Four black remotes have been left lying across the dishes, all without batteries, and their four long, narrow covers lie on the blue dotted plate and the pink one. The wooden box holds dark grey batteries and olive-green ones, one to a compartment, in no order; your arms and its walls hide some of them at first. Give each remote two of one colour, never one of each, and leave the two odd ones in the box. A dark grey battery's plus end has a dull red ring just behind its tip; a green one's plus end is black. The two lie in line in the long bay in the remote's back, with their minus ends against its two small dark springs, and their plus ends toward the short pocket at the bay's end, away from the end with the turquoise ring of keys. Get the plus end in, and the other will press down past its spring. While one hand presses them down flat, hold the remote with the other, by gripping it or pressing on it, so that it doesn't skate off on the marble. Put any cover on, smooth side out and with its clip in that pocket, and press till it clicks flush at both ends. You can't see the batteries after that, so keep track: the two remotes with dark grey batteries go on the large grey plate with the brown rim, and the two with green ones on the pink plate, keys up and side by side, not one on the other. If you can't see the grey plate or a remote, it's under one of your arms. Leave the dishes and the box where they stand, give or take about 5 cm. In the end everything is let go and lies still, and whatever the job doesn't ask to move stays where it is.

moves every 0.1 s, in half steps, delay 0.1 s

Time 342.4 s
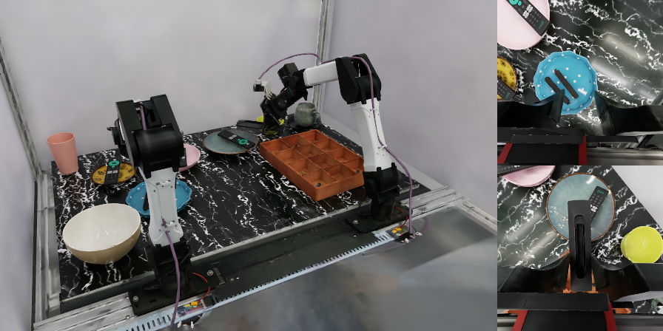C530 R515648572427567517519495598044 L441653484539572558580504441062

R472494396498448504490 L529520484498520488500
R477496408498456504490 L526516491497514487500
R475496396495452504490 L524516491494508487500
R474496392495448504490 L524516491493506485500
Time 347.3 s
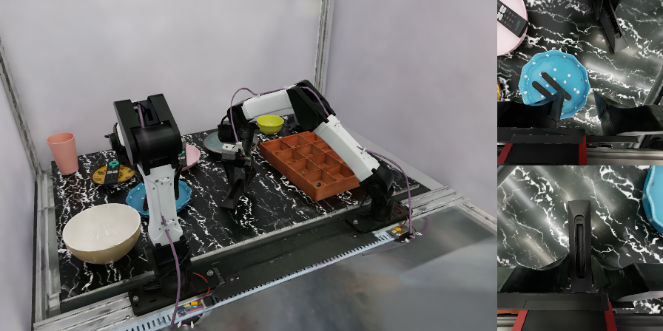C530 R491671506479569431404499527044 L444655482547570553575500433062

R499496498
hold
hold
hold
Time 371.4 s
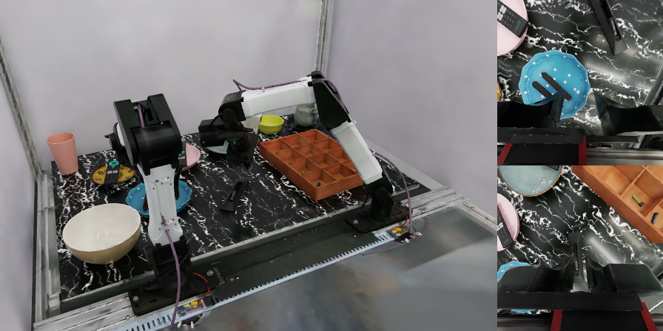C530 R500649507519571568595504469020 L444655482547570553574500433062

R569488524490502513500
R571484530491504515500
R572484532491502515500
R572490529493502513500
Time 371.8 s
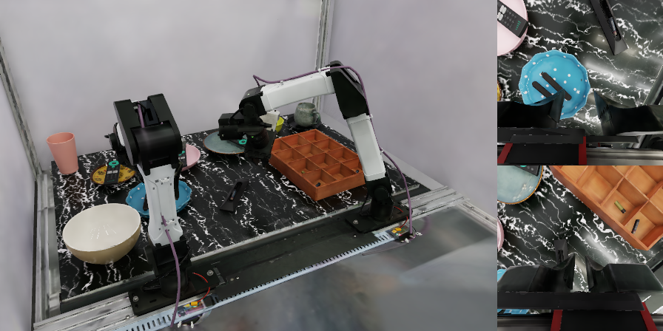C530 R513647511520575563594504465020 L444655482547570553574500433062

R574494528492502512500
R574496528493502511500
R574498528493500511500
R575498529493500511500
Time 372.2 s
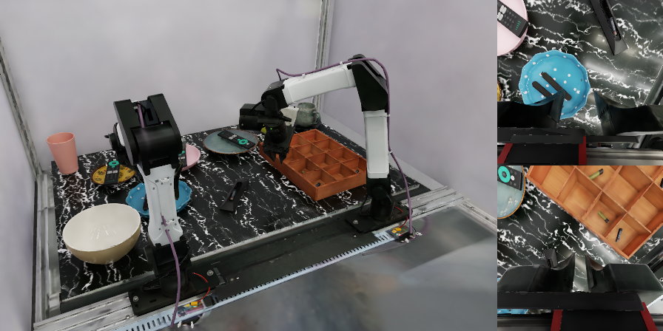C530 R527647515522578559592503462020 L444655482547570553574500433062

R575498529493500511500
R575500529495500509500
R575502526493498508500
R577504528493498508500
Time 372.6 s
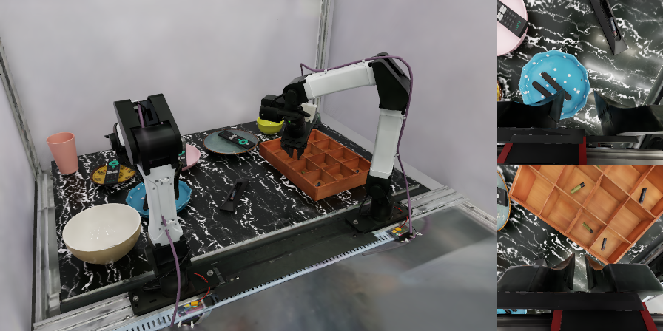C530 R543646519523581553590502457020 L444655482547570553574500433062

R574504528493498508500
R575504529493498508500
R575506526495496507500
R574506528495496507500
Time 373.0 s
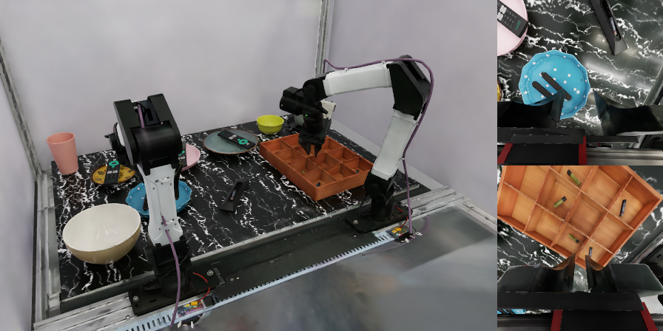C530 R556646523524584549588502453020 L444655482547570553574500433062

R574506528495494507500
R574506530495494507500
R574508530495494507500
R574508530495492507500
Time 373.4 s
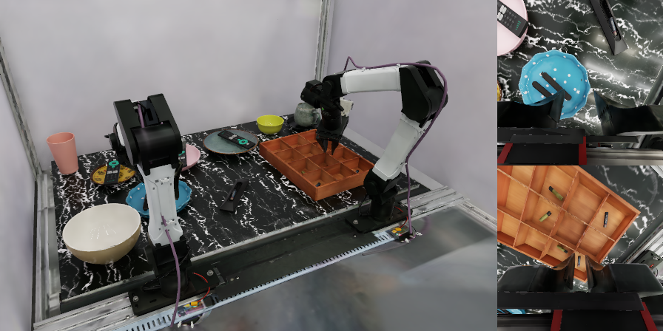C530 R570646526525587543586500449020 L444655482547570553574500433062

R572506532497492505500
R571506533498492507500
R572510534499490506500
R572516534499490506500
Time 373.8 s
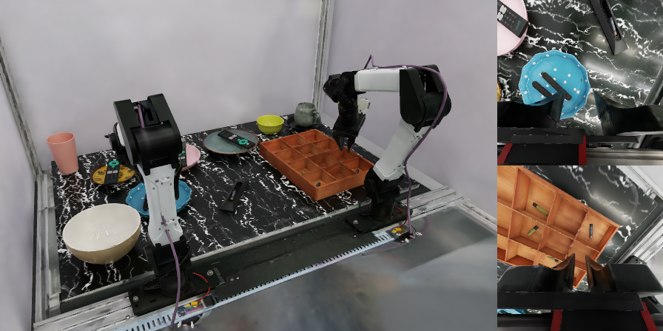C530 R583646529526589537584498446020 L444655482547570553574500433062

R566516534501490504500
R544514532504488505500
R521528526504488505500
R506542523504488505500
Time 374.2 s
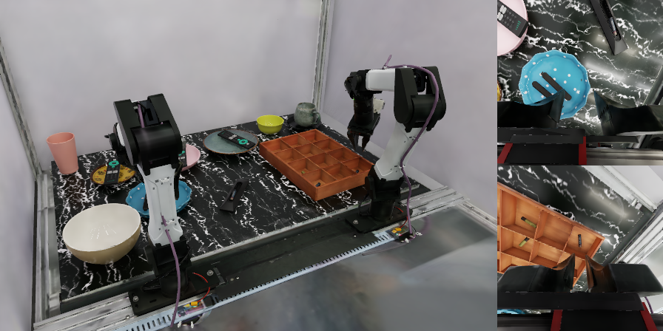C530 R593647531525591534584498445020 L444655482547570553574500433062

R501550520504492502500
R502546522505494503500
R502536524510498502500
R503530526510498502500
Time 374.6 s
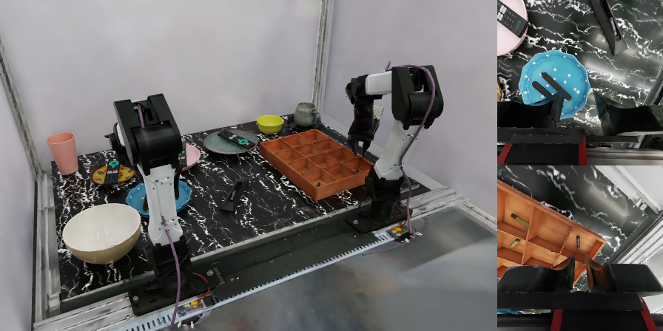C530 R594653531523592531585496447020 L444655482547570553574500433062

R502528524510498502500
R503528523510498502500
R504528520510498502500
R504526517510498502500
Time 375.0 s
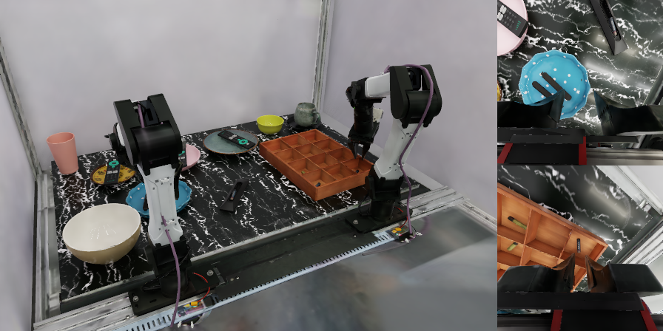C530 R594656532523592531585496447020 L444655482547570553574500433062

R502520519510498502500
R502516519510498502500
R500512518508498501500
R500512516507498502500
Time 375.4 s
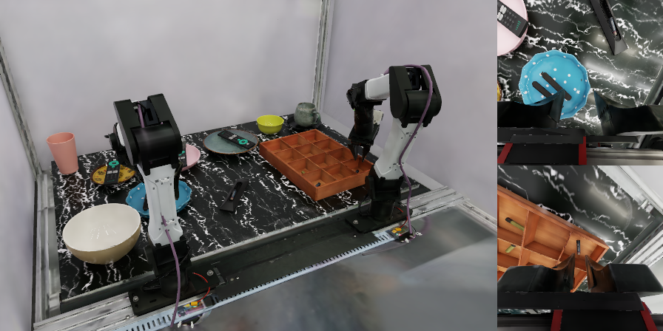C530 R594657532523592532585497447020 L444655482547570553574500433062

R500512516507498502500
R500510516507498502500
R500508516508498501500
R500504513507498502500
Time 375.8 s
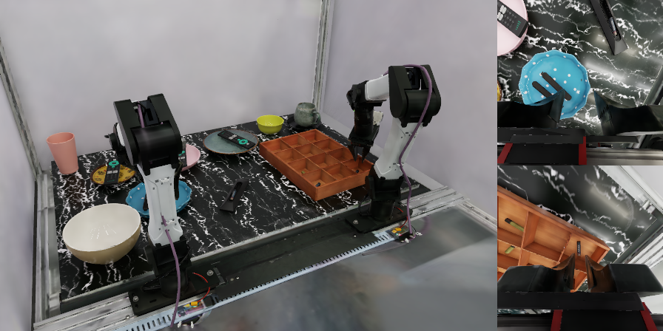C530 R594659533523592533585498447020 L444655482547570553574500433062

R499502511
R499498508
R498498504
hold
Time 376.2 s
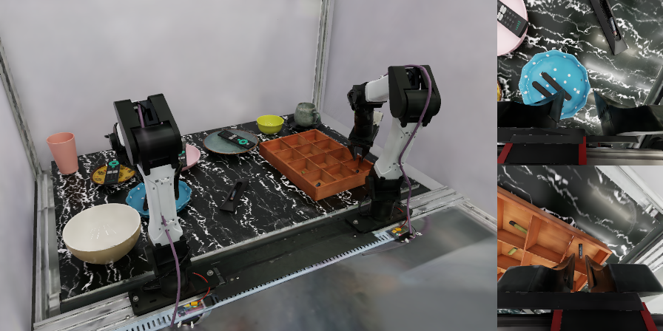C530 R594659534522591535585500448020 L444655482547570553574500433062

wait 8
R504522502499504498500
R505542503
R505546506499506498500
R505544509
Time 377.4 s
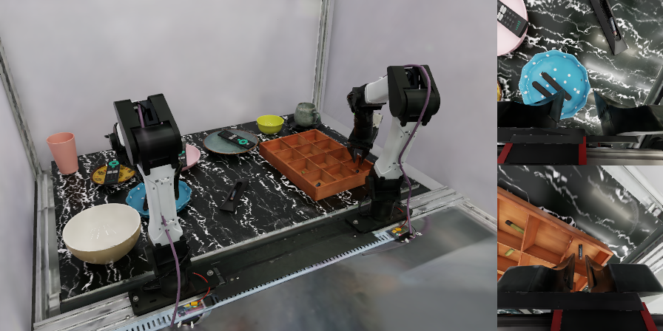C530 R594664533522592532585497448020 L444655482547570553574500433062

R504534517507506499500
R504522517510506500500
R504522515507506499500
R505520516507504499500
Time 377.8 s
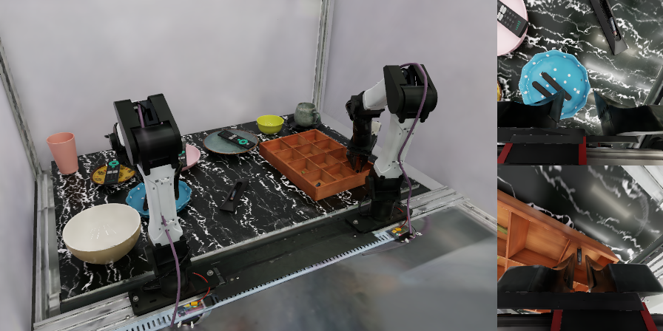C530 R594668533522592533585498448020 L444655482547570553574500433062

R504518515506504498500
R504518512504504499500
R503516510504504499500
R505516506502504499500
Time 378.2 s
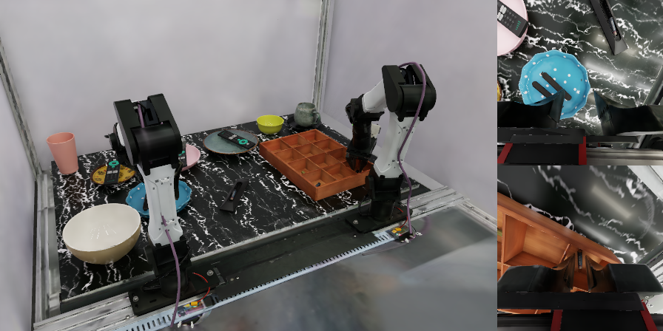C530 R594671534522592533585499448020 L444655482547570553574500433062

R504516499
R505514496499504498500
R503510497
R503510497
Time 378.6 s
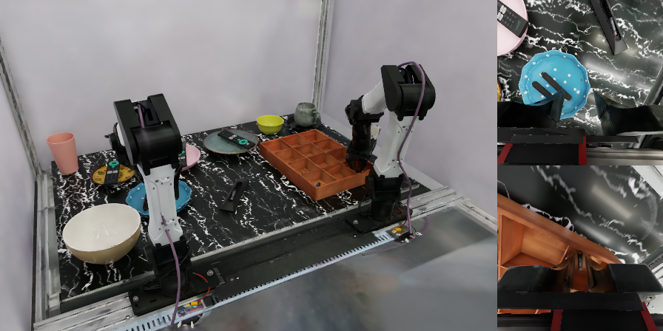C530 R594671534522592533585499447020 L444655482547570553574500433062

R504510499
R504510499
R504510499
R503510497
R505510496
R503510495
R503510495
R502510493
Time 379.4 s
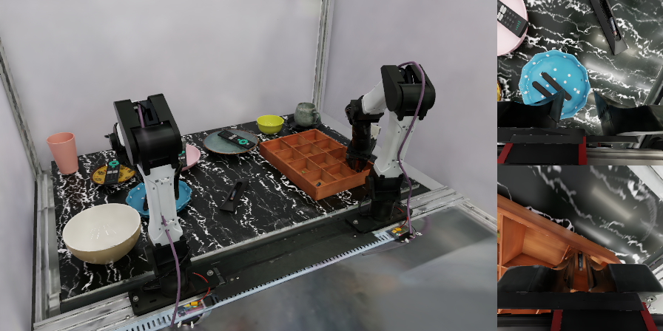C530 R594671535523591534585499447020 L444655482547570553574500433062

R502510490
R502510490
R502510490
R502506496497502500500
R500500500500500500500
R500500500500500500479
R500500500500500500479
R499500498498500501488
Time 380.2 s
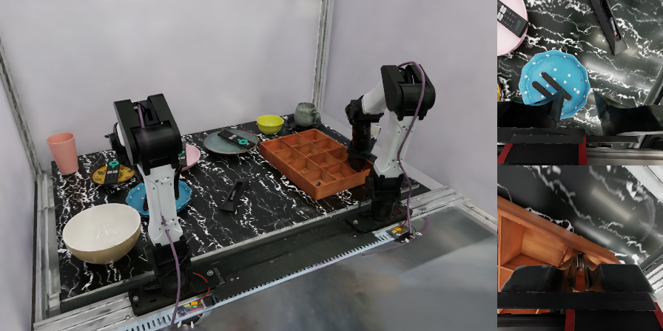C530 R595671535523591534585498447009 L444655482547570553574500433062

R499502498500500503491
R499500498500500503491
R497500500500500503491
R497486500
R497472503
R498444504
R498416507
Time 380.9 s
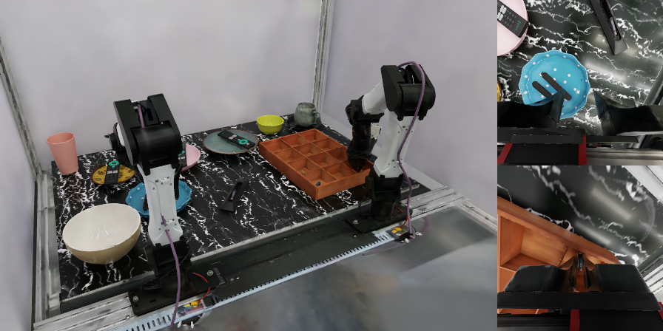C530 R595671534523592533585498447009 L444655482547570553574500433062

R498394510
R496384511506500501491
R473382496507496499491
R452380485507494497491
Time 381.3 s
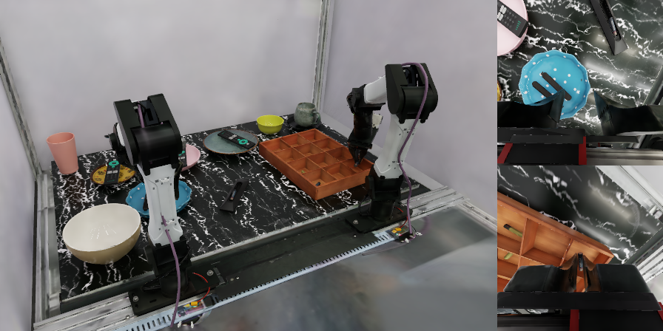C530 R595659536523591534584499446009 L444655482547570553574500433062

R427406477509492495491
R419432476512494493491
R420460472511500491491
R446470482509504492491
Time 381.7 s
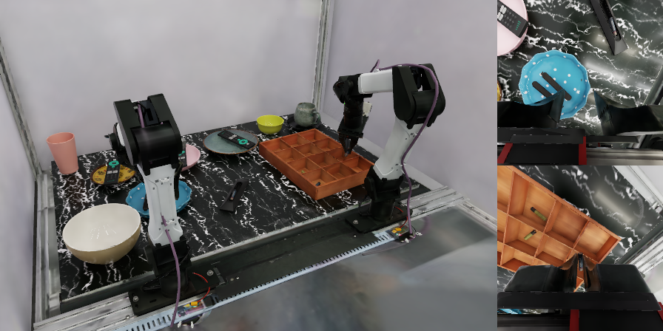C530 R581650532520590538589500454009 L444655482547570553574500433062

R447470489514506491491
R442468495516506492491
R425468494519502492491
R440468499516502495491
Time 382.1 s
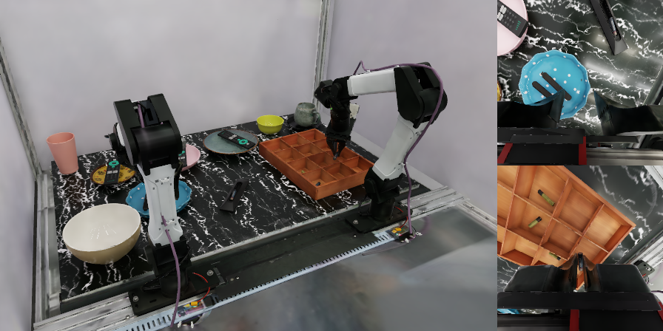C530 R568651528521588542590499457009 L444655482547570553574500433062

R442468501516506495491
R439466501518506493491
R419466496519500492491
R438468496519500495491
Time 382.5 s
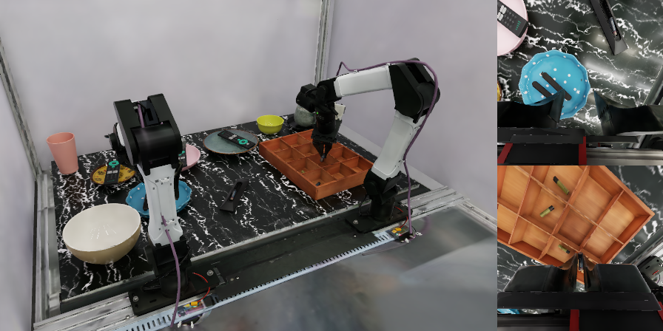C530 R558651527522586545591499458009 L444655482547570553574500433062

R442468498519504495491
R439466501519504495491
R419464499521500494491
R436468500517500496491
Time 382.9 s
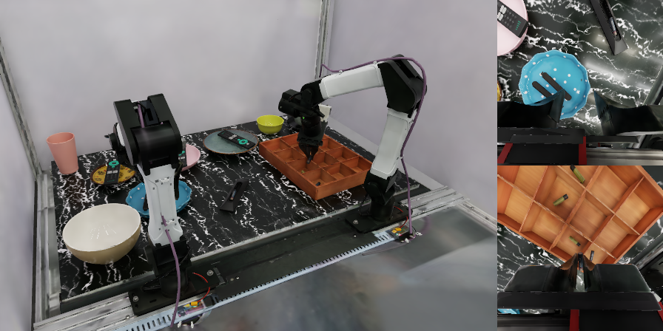C530 R547651525522584550592500460009 L444655482547570553574500433062

R441468497519502495491
R441466497519502495491
R421464492521498494491
R437466495518498493491
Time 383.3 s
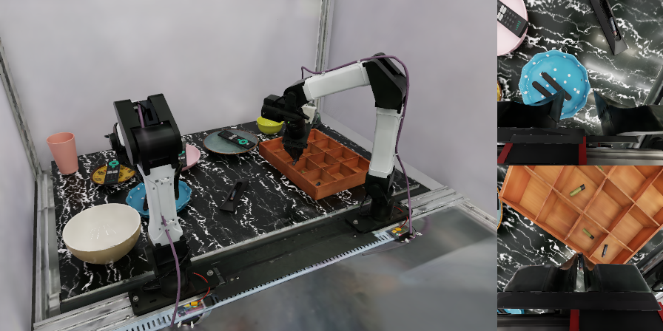C530 R533651522522581555592501462009 L444655482547570553574500433062

R441466497518498493491
R441466497519498492491
R424464492519496492491
R441466494518496493491
